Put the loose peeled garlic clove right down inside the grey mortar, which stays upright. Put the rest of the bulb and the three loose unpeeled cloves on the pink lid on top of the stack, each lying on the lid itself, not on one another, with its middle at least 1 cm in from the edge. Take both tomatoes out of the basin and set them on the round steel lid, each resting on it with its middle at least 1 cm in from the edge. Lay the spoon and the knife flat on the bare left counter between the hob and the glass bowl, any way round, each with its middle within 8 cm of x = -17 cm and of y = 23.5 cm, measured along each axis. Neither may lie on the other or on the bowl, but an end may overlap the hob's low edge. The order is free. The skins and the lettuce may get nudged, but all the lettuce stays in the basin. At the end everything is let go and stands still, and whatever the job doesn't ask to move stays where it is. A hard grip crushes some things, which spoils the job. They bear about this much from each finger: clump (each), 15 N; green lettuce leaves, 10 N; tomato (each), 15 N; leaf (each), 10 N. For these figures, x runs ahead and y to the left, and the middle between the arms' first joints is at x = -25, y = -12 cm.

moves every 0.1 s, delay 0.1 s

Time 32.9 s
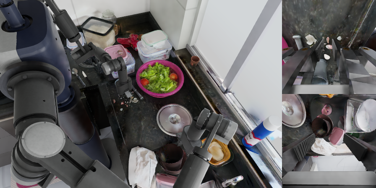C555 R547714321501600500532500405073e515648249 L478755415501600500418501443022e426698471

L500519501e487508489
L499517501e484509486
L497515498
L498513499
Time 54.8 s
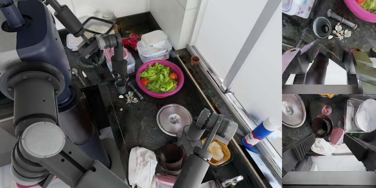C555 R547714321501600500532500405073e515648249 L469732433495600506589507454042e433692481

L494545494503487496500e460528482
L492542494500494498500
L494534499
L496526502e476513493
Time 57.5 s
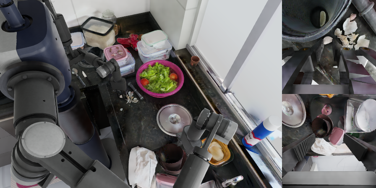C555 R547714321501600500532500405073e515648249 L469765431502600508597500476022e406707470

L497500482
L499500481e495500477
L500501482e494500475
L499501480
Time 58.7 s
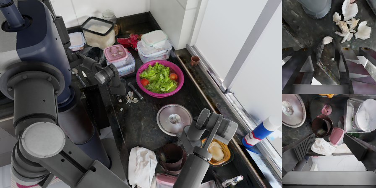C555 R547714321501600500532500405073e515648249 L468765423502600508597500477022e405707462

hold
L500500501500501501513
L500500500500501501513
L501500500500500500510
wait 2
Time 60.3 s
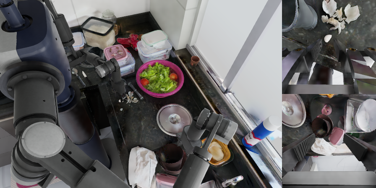C555 R547714321501600500532500405073e515648249 L468757423498600507565506425033e413704466

L504495505500536504500e513494509
L504495505501533503500e509495502
L502497500500523502500
L502499502500515502500
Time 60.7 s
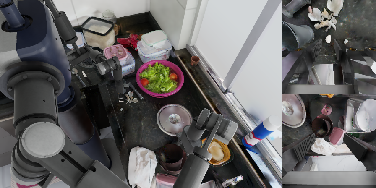C555 R547714321501600500532500405073e515648249 L469755424497600508519508402033e419702470

L501500502500507501500e498501497
Le494503494
L498501498
hold
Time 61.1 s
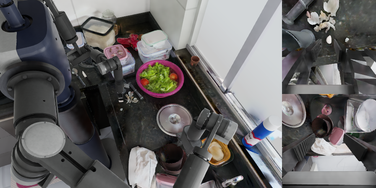C555 R547714321501600500532500405073e515648249 L469755425497600509509509401033e420701471

hold
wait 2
L499509500499500502500
L498518500497500504500
L497519502
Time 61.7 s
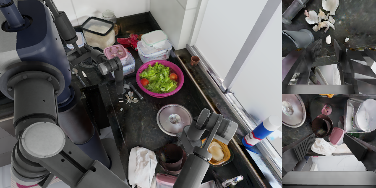C555 R547714321501600500532500405073e515648249 L469757424495600507508507401033e419702470

L498517502e485507491
L498514502e484507488
L496513499
L498507500500500500477
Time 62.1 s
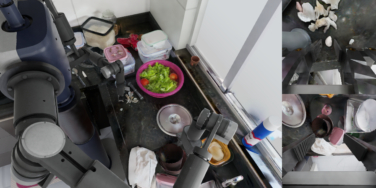C555 R547714321501600500532500405073e515648249 L469763425493600506508507401033e415704469

L499502501500500500477
L500500500500500500485
L500500500500500500495
L500500500500500500495
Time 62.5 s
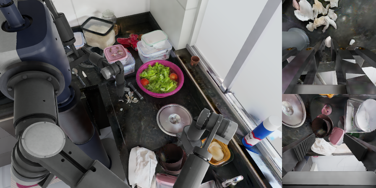C555 R547714321501600500532500405073e515648249 L468765425493600506509506401015e414704469

L500501500500500500495
L500500500500500500505
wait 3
L500487499
L500474499500501501500
L502461498499502501500
L504452497499502501500
L505452503499503501500e516490486
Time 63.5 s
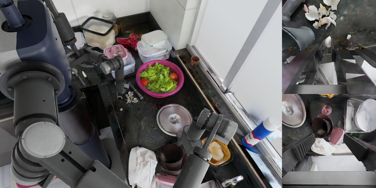C555 R547714321501600500532500405073e515648249 L467753425491599506507507400015e418702467

L505454508499503500500e516490490
L502471521498502500500
L502486534498502501500
L500495541
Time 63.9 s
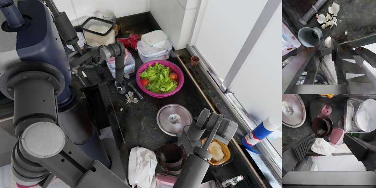C555 R547714321501600500532500405073e515648249 L468738431489599505502505400015e423699466

L500500540500501501500
L500508528
L500514517
L499509508
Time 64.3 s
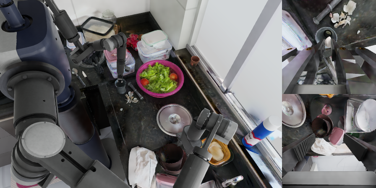C555 R547714321501600500532500405073e515648249 L468739445488599504500504400015e422700475

L499502503
hold
hold
L500507501500500499500
L500514501500500498500
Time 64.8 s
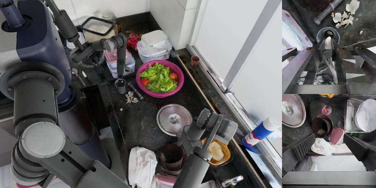C555 R547714321501600500532500405073e515648249 L468741446488599504500504400015e420701477

L498517502499500498500
L498517502499500498500
L498517502500500498500
L498516501499501498500
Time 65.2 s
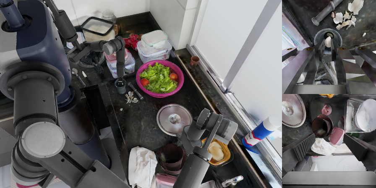C555 R547714321501600500532500405073e515648249 L468747446492600503501503400015e415703480

L498517501499500498500
L498517502500500498500
L498515501500500498500e484507498
L498514501499500498500e483507495
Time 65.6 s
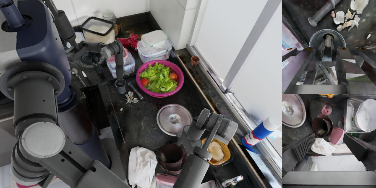C555 R547714321501600500532500405073e515648249 L468754446496600502500502400015e410705483

L497509500
L498503500
hold
hold
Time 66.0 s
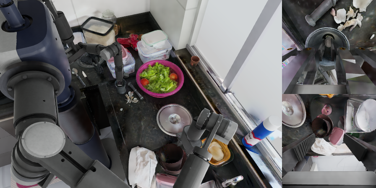C555 R547714321501600500532500405073e515648249 L468757446497600501500501400015e407706482

L499500501501500500514
L499499500501499500506
hold
hold
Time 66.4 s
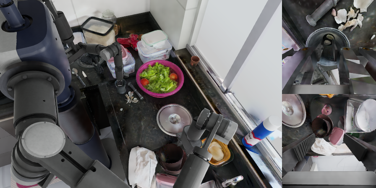C555 R547714321501600500532500405073e515648249 L468757447498600502500502400022e407706482

hold
hold
hold
L500491500500500502489
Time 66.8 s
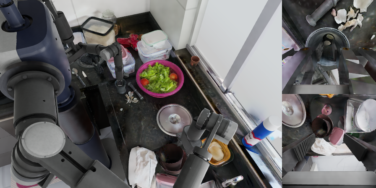C555 R547714321501600500532500405073e515648249 L468757446498600502500502400022e407706482

L500482500501500503489
L503478499501500502494
L503478499500500503500
L503478499500500503500
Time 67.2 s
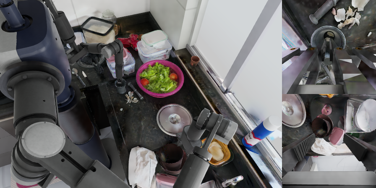C555 R547714321501600500532500405073e515648249 L467750447492600503500503400009e412705479

L503478499501500502500
L504473499501500502500
L506467499501500503500
L526470504500498499539
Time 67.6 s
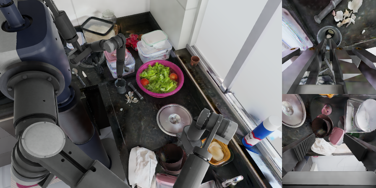C555 R547714321501600500532500405073e515648249 L467740447487599505500505400009e420701476

L546475508499495495539
L556484513499494494527e533476519
L562492514499494492509e530476526
L564495520500493491500
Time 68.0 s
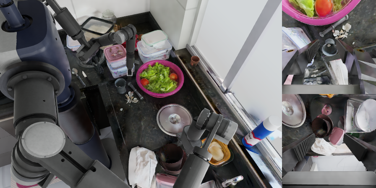C555 R547714321501600500532500405073e515648249 L486732449494600502506502400045e432693477

L562496519499493492500
L561496517499493492500
L561495517499493492500e522474518
L561495517499494492500e523472519
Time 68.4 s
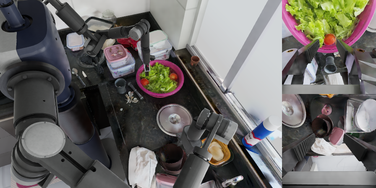C555 R547714321501600500532500405073e515648249 L513731455506600499517498401046e441683483

L563495521500494491500
L560497518499494492500
L558499515499494493500
L548511511499495494500
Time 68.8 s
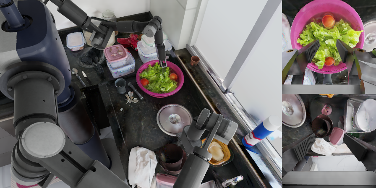C555 R547714321501600500532500405073e515648249 L539730462519598498525494403046e449673488

L537523507499497496500e512481503
L520525504e509486505
L510520505
L503512502
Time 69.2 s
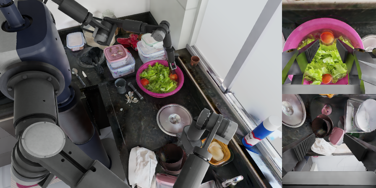C555 R547714321501600500532500405073e515648249 L553738465524597498528491404046e454666488

L500503501
hold
hold
hold
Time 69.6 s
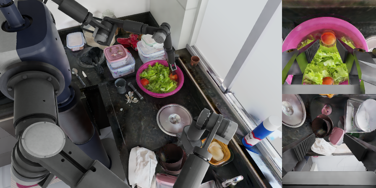C555 R547714321501600500532500405073e515648249 L553741465523597498528491405046e454666487

hold
L502510499
L505521498501501499500
L504521498
L502518499e505493499
L502511500500500501510e505491503
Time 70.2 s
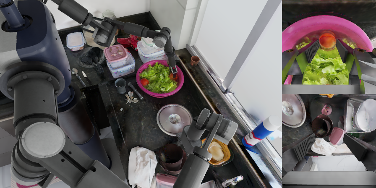C555 R547714321501600500532500405073e515648249 L555747464525597498527491404046e455665485

L502506503502500501510
L502506502501500500516
L502508499500500500512
L501509500500500500508
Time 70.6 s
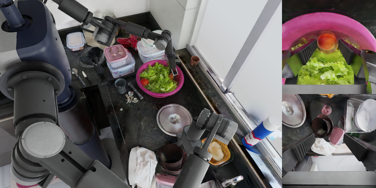C555 R547714321501600500532500405073e515648249 L556751464524597499527492404059e456663485

L501509500e503494503
L501509500e504492502
L502507504
L501504502
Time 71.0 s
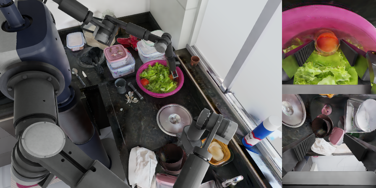C555 R547714321501600500532500405073e515648249 L557755464524597499527492404063e457661485

hold
hold
hold
L501500499500500500489
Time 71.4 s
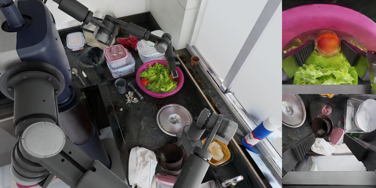C555 R547714321501600500532500405073e515648249 L557756465524597499527492404063e458661484

L501500499499501500489
L501500499499501500491
hold
hold
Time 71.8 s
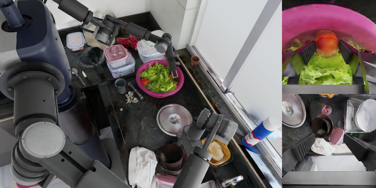C555 R547714321501600500532500405073e515648249 L557756464524597498526492404053e458661484

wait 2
L500488500
L500475500
L501466500
L502461501501502499500
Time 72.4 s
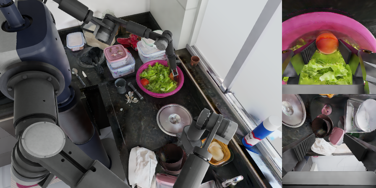C555 R547714321501600500532500405073e515648249 L557749464523597498526492404053e458660487

L501455494504516496500
L501450486506528492500
L497469466506530491500
L493489447506531491500
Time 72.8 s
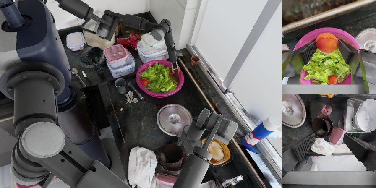C555 R547714321501600500532500405073e515648249 L557730459530595497498497400053e457660492

L489501439506530493500
L489504438506529493500e493521476
L489503437506529493500e492523470
L487505433504528494500
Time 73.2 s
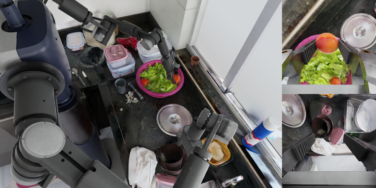C555 R547714321501600500532500405073e515648249 L555729438538592492459510409053e455665490

L491512439504526494500
L494517446505524494500e494514470
L498529461504516496500e490519467
L500540470500508499500
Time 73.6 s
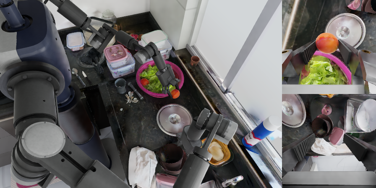C555 R547714321501600500532500405073e515648249 L551734411543589483427523436053e453671478

L503544483500504500500
L505545494
L506536496e495505475
L505529496e502496483
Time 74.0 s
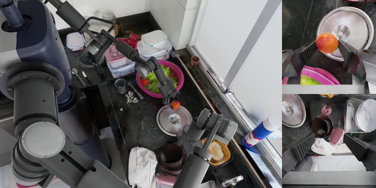C555 R547714321501600500532500405073e515648249 L554752406543588481424524440053e451674469

L503520492
L506514499
L505505500
L502500502
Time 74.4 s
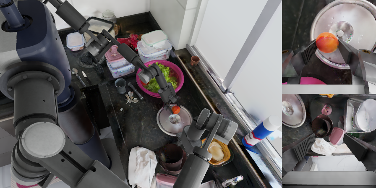C555 R547714321501600500532500405073e515648249 L556761403542589480423523440053e453671465

hold
hold
hold
L500500500500500500518
L500500500500500500518
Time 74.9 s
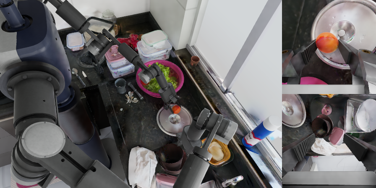C555 R547714321501600500532500405073e515648249 L556761404542589481423523440055e453670465

L500500500500500500513
hold
hold
hold
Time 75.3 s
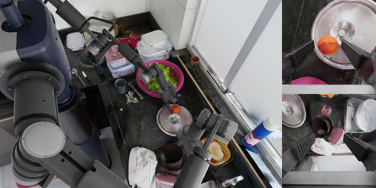C555 R547714321501600500532500405073e515648249 L556761404542589481423523440068e453670466

hold
L495487503
L491473505
L491458505499496501500
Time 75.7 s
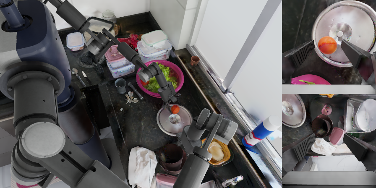C555 R547714321501600500532500405073e515648249 L554756403542589481423523440068e453670467

L491449506499491503500e495507498
L493440506499483505500e499500483
L492436502496476508500
L479451516496475508479
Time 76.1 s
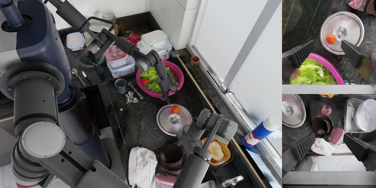C555 R547714321501600500532500405073e515648249 L550736408538592488436517425068e453671469

L467468536498472508479
L458490542498475508485
L455504545498478508500
L453510548498478508500
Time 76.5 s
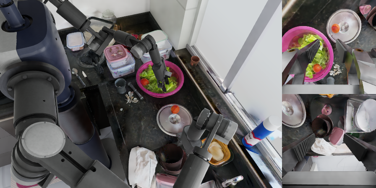C555 R547714321501600500532500405073e515648249 L535724422529596498469508405044e452672472

L453510547497478508500
L453511547497478508500
L453512547498478508500
L464524537499482506500
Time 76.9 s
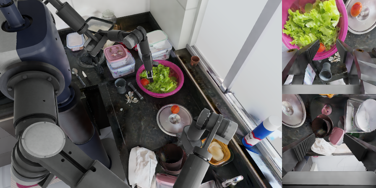C555 R547714321501600500532500405073e515648249 L515727442517598503503502400045e443683481

L476535527499487504500e477518521
L486533516499494503500e485510518
L496527510
L500514503
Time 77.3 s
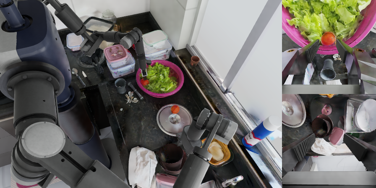C555 R547714321501600500532500405073e515648249 L507739452512599504519501402045e434689487

L499505501
hold
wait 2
L499510501
L499521501
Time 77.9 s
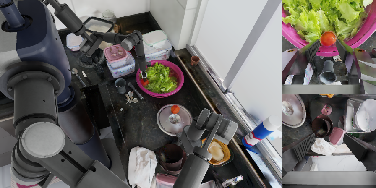C555 R547714321501600500532500405073e515648249 L507742453512599503519501402045e433690488

L499522502
L499518502
L500513501501499501517
L500510501501499501517
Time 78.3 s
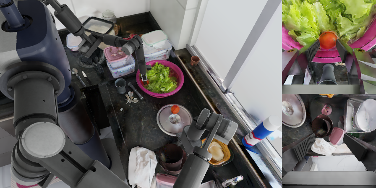C555 R547714321501600500532500405073e515648249 L507750453511599504519502402047e431692488

L501510501500500500523
L501511500500500500515
L500511501500500500510
L500510501
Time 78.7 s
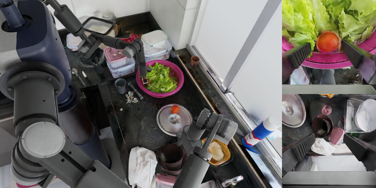C555 R547714321501600500532500405073e515648249 L508753453511599504519502402069e430693488

L500509501
L500508501
L500505501
L499502500
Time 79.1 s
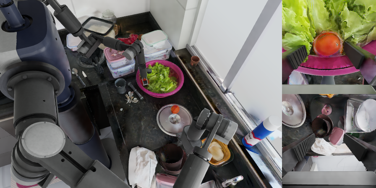C555 R547714321501600500532500405073e515648249 L508757453511599504519502402071e429693488

hold
hold
hold
L501500500500500500490
L501500500500501500490
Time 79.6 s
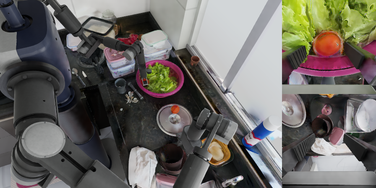C555 R547714321501600500532500405073e515648249 L508758453511599504519502402070e429693488

L500500500500501500491
hold
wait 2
L500488500
L500475501
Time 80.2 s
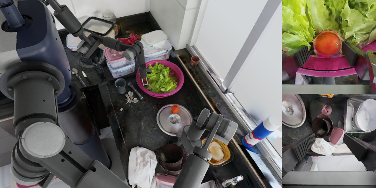C555 R547714321501600500532500405073e515648249 L508757454511599504519502402062e429693488

L502465500
L503460500499501499500
L506452493497510495500
L508445489496518491500
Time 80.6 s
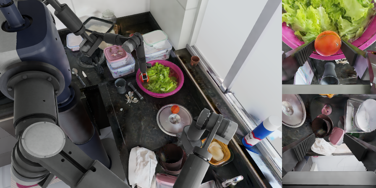C555 R547714321501600500532500405073e515648249 L507743453512599503515501401062e433690489

L516463470496520490500
L524482452496520490500
L524494443496519492500
L525499442497518492500
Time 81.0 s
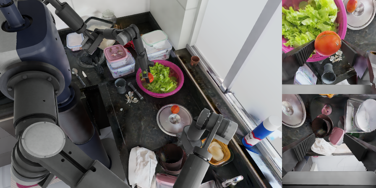C555 R547714321501600500532500405073e515648249 L515730438525596491485495401062e437687489

L524501442497518492500
L523501443496518493500e508496475
L524501443496517493500e508496473
L523501441496517493500
